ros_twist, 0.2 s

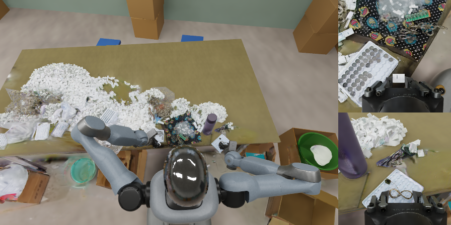R 379 -366 35, 63 -13 -77, -21 -98 -1, 51. L 397 128 39, 21 -32 -93, -84 -54 0, 26. Camera -86 41 1325, 50 0 -86, -4 -100 -2

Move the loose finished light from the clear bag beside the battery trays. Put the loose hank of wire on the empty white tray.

right_twist: {linear: {x: 0.001, y: -0.019, z: -0.013}, angular: {x: 0.00, y: 0.00, z: 0.00}}
right_gripper: {position: 0.044}
left_twist: {linear: {x: -0.001, y: -0.010, z: -0.013}, angular: {x: 0.00, y: 0.00, z: 0.00}}
left_gripper: {position: 0.020}
